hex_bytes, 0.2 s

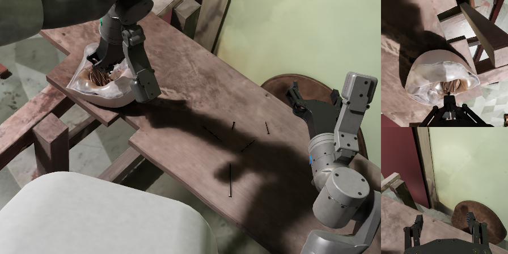R 357 700 502, 10 30 95, 99 1 -11, 72. L -28 797 578, -9 99 14, -82 1 -58, 1. Camera 876, 15 86 49, 98 -17 0

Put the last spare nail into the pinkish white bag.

8008008008008008000007F581F8D07F87F2841FFF
